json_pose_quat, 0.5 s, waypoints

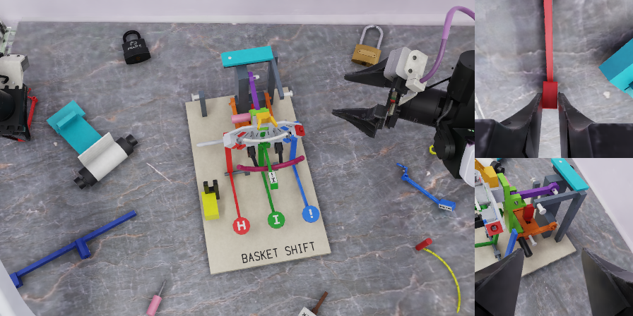R 429 -165 211, 37 92 -11, 91 -33 24, 60. L 456 460 24, 32 -1 -95, -4 -100 0, 15. Camera 5 6 868, 42 1 -91, 0 -100 -1
{"right": {"position": [0.429, -0.165, 0.211], "rotation": [0.303, -0.560, -0.491, -0.594], "gripper": 0.060}, "left": {"position": [0.456, 0.460, 0.024], "rotation": [0.001, 0.987, -0.020, 0.161], "gripper": 0.015}}

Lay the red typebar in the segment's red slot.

{"left": {"position": [0.454, 0.460, 0.058], "rotation": [0.002, 0.988, -0.020, 0.155], "gripper": 0.000}}
